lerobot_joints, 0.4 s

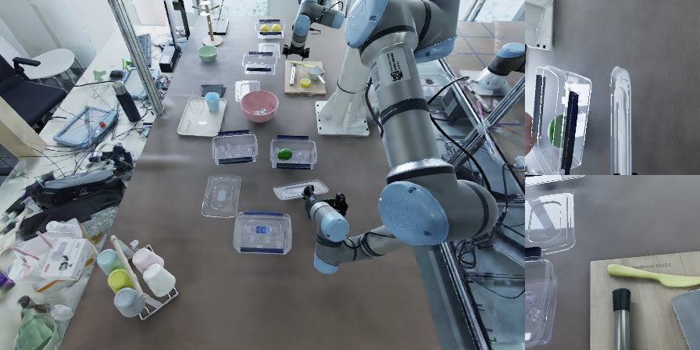R joints 16 -75 130 -132 92 172, 247 -353 140, 2 -51 -86, -99 10 -8, 88. L joints -22 -67 -78 -220 -101 80, 224 550 91, 17 -75 -64, -15 62 -77, 11. Camera 368 1123 1015, 3 -59 -81, -100 -4 0
{"right_j1.pos": 15.9, "right_j2.pos": -74.6, "right_j3.pos": 130.1, "right_j4.pos": -131.9, "right_j5.pos": 92.3, "right_j6.pos": 172.2, "right_grip.pos": 100, "left_j1.pos": -22.4, "left_j2.pos": -67.4, "left_j3.pos": -78.1, "left_j4.pos": -219.7, "left_j5.pos": -101.1, "left_j6.pos": 79.9, "left_grip.pos": 12}

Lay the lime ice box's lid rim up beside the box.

{"right_j1.pos": 15.9, "right_j2.pos": -74.6, "right_j3.pos": 130.1, "right_j4.pos": -131.9, "right_j5.pos": 92.3, "right_j6.pos": 172.2, "right_grip.pos": 100, "left_j1.pos": -19.4, "left_j2.pos": -71.0, "left_j3.pos": -70.3, "left_j4.pos": -224.0, "left_j5.pos": -98.1, "left_j6.pos": 80.3, "left_grip.pos": 0}
